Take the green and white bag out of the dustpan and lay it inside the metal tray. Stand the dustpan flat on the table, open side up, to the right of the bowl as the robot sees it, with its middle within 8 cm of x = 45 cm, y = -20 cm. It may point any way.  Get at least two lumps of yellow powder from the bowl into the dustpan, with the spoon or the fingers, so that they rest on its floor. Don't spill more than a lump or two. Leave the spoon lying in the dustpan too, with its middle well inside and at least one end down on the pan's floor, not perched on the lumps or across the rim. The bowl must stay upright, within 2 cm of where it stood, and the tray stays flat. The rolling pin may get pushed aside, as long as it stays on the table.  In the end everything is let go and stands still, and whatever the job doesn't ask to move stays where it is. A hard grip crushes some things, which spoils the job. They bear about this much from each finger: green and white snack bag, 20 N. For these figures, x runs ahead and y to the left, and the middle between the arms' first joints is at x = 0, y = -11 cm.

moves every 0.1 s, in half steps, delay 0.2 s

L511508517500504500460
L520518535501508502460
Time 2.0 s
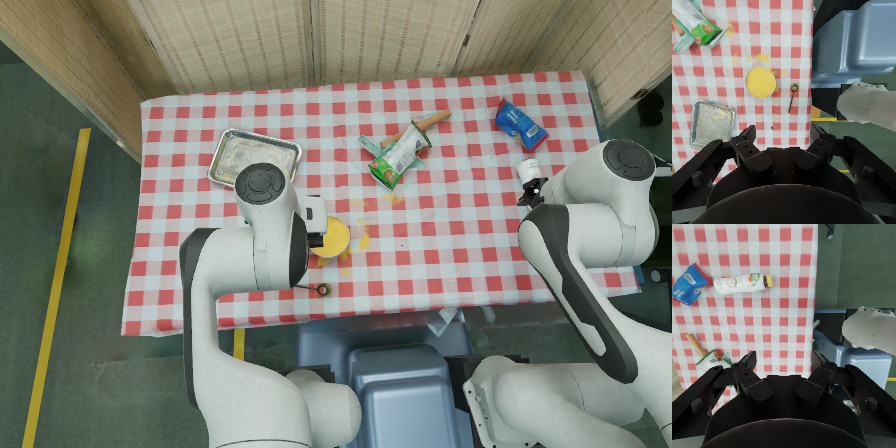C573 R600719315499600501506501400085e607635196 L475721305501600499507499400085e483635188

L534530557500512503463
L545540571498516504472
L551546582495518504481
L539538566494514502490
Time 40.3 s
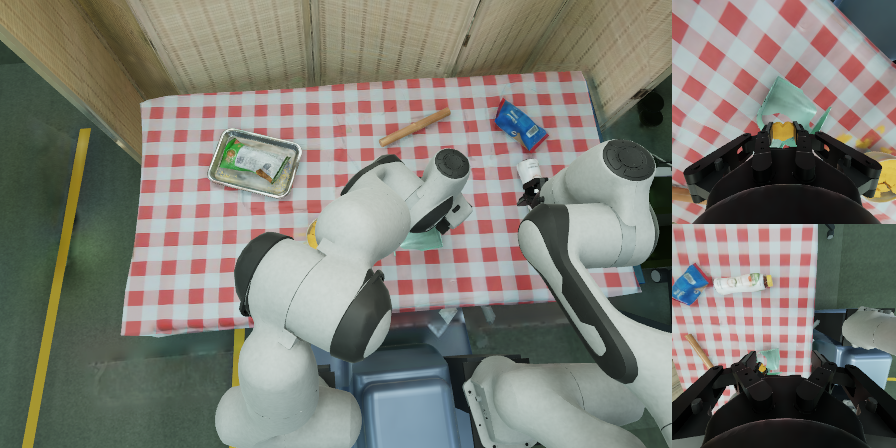C573 R600719315499600501506501400085e607635196 L558775338502600499426500433031e493643270

L510490513504498505500
L510490513504496505500
L511488514
L508482514
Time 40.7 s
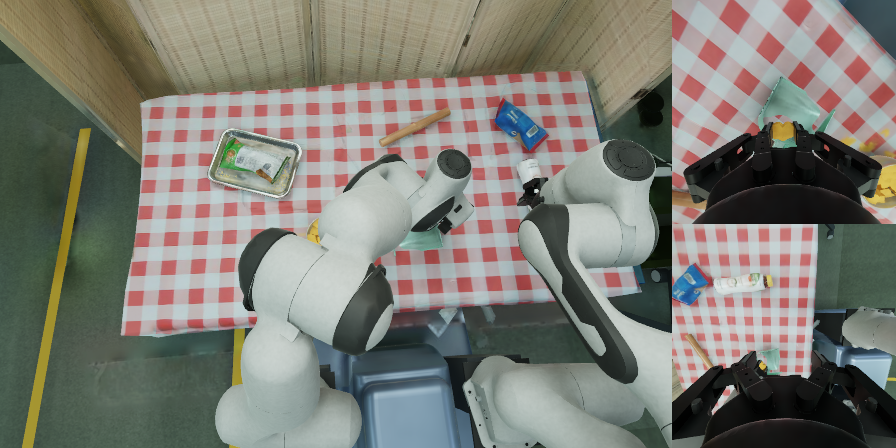C573 R600719315499600501506501400085e607635196 L560778338501600498427500432031e493644272

L505478514
L504474515
L501472514
L503470513
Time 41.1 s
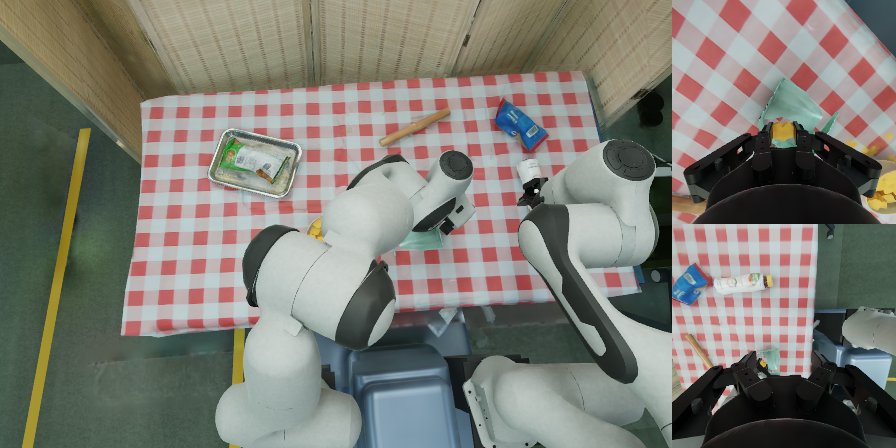C573 R600719315499600501506501400085e607635196 L560779338501600498428499431031e494645273

L503470513
L500474510
L496478505
L494484499
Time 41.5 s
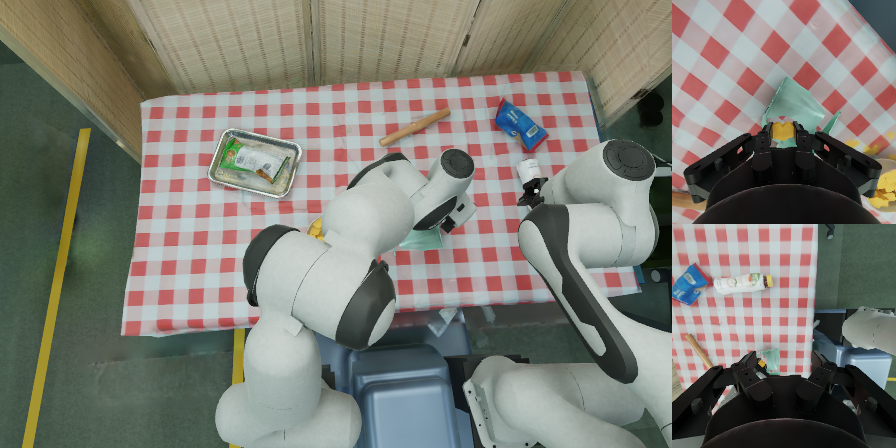C573 R600719315499600501506501400085e607635196 L561778340501600499428500431031e494645273

L493488498
L495494496
L496500495
L496504495
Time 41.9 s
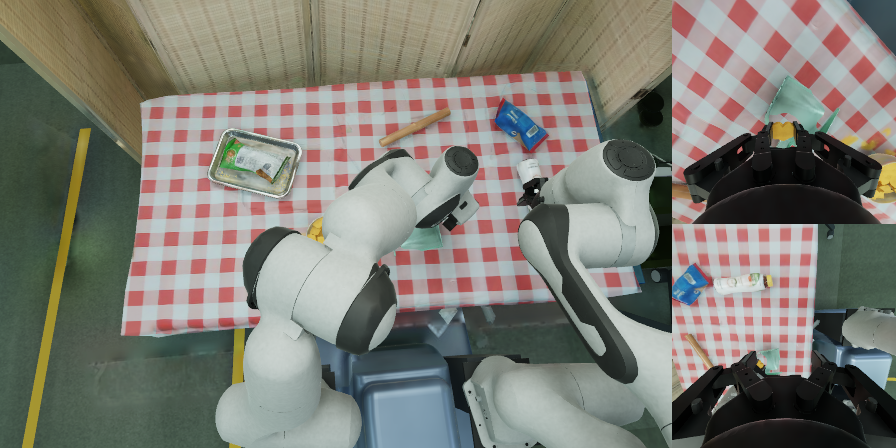C573 R600719315499600501506501400085e607635196 L561776340500600500428500431031e495644272

L498504494
L498504494
L499502496
hold
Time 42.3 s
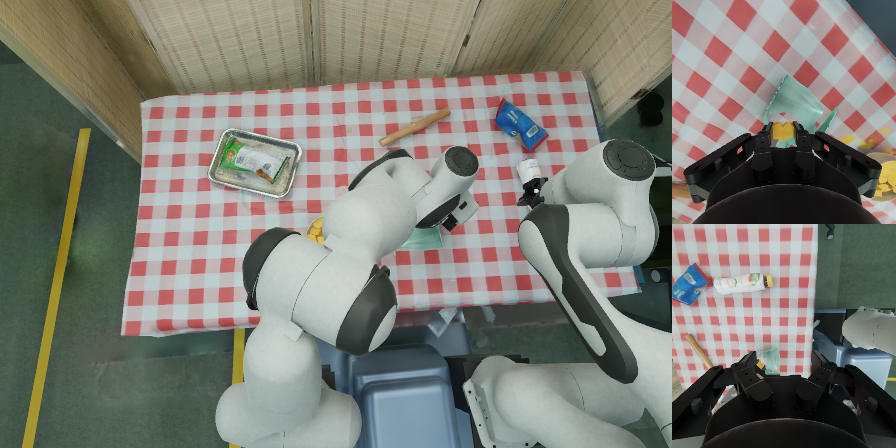C573 R600719315499600501506501400085e607635196 L561776340499600500428499431031e495644271

hold
hold
hold
hold
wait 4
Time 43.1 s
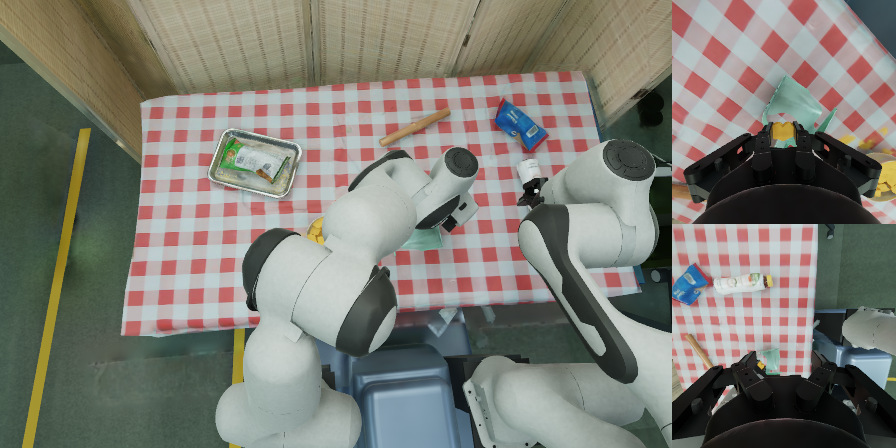C573 R600719315499600501506501400085e607635196 L560776340499600500427499431031e495644271

hold
L500516500
L497530500
L497530500
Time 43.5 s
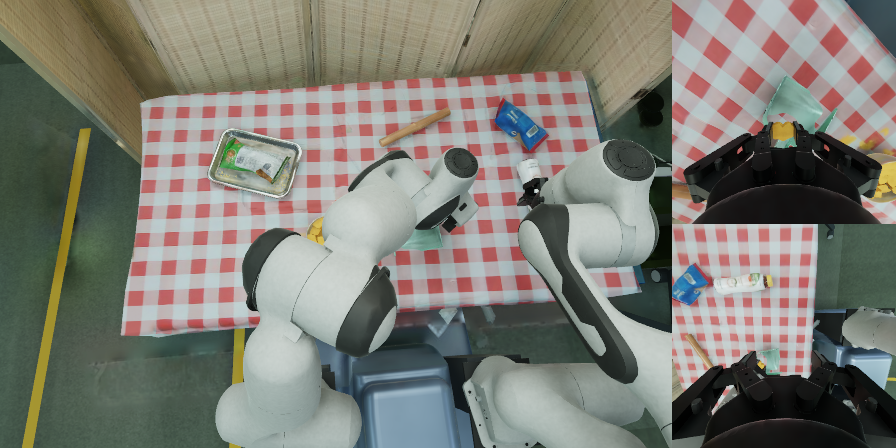C573 R600719315499600501506501400085e607635196 L561776340500600500427500431031e495644271

L501536502
L504538502
L505540504
L506538505
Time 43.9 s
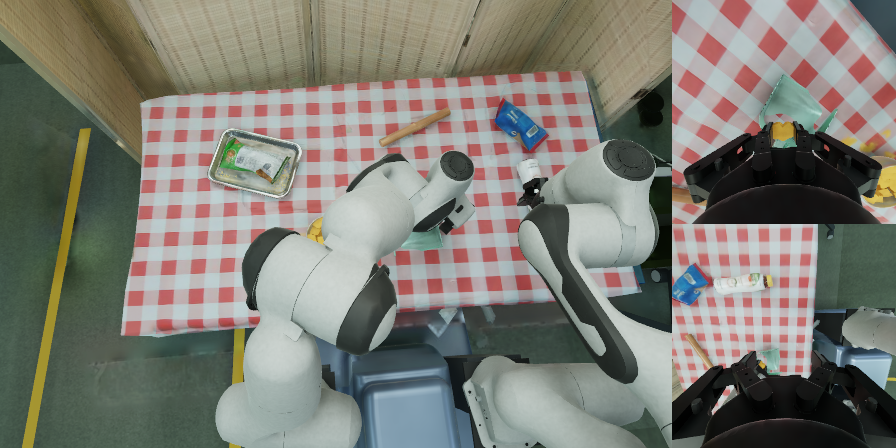C573 R600719315499600501506501400085e607635196 L559778339500600500428500431031e495644272

L506534505
L508532507
L508532507
L508528507
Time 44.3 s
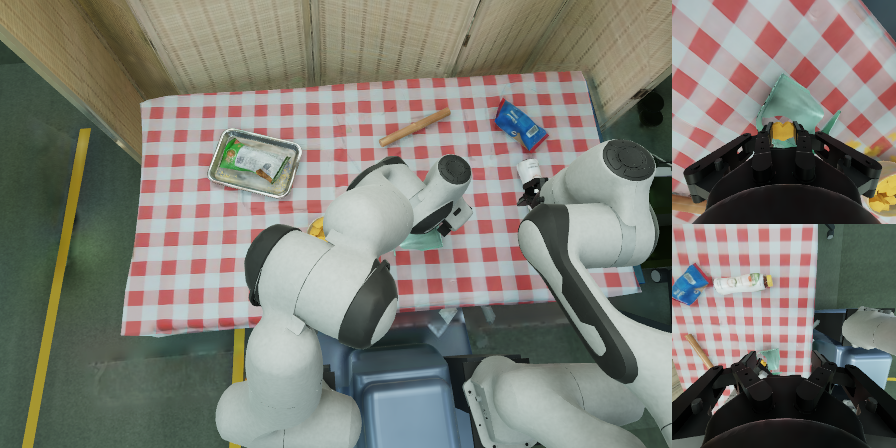C573 R600719315499600501506501400085e607635196 L559782339500600500428500431031e495646274

L508524507
L509520508
L509518508
L509518508
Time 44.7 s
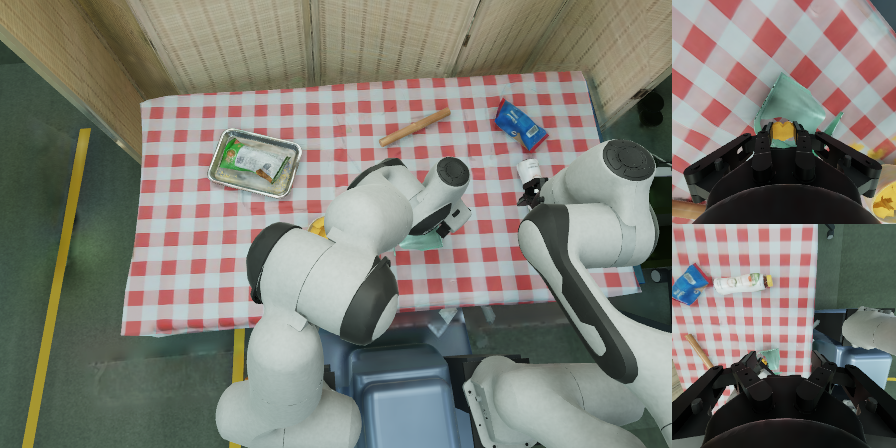C573 R600719315499600501506501400085e607635196 L559784338500600500428500431031e495647275

L509516508
L507512509
L509510511500500500508
L509508511500500500508
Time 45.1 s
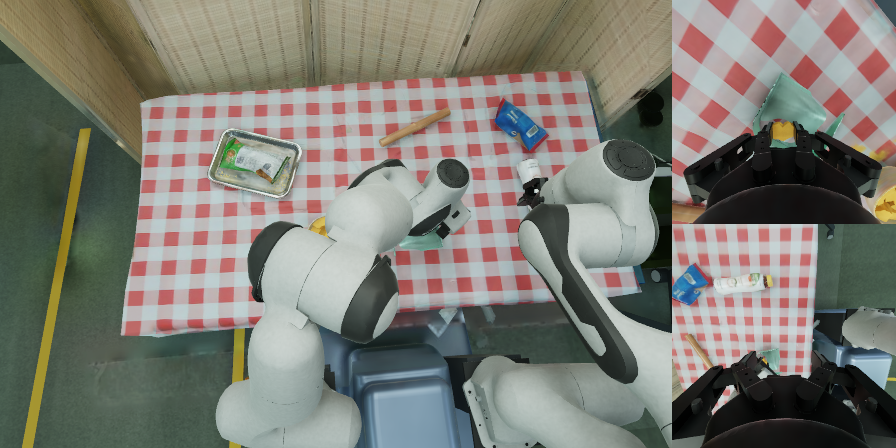C573 R600719315499600501506501400085e607635196 L559785338500600500428500431031e496648275

L507508509500500500505
L505506506
L502504503
hold
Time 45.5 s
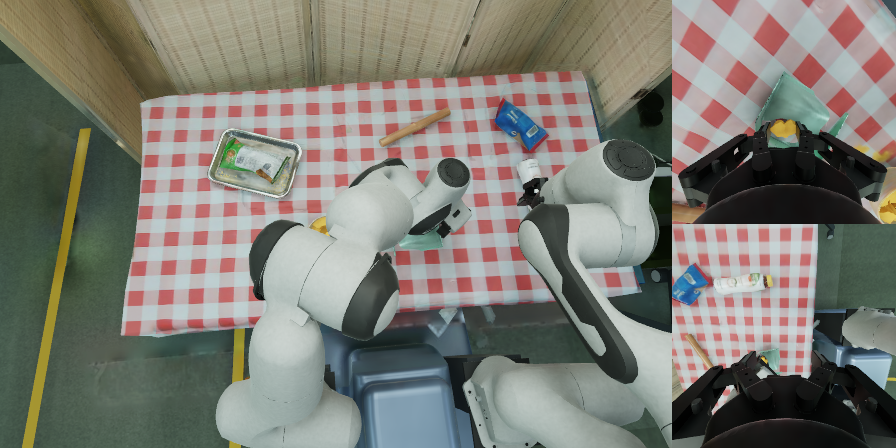C573 R600719315499600501506501400085e607635196 L560786339500600500428500431039e496648276

hold
hold
hold
hold
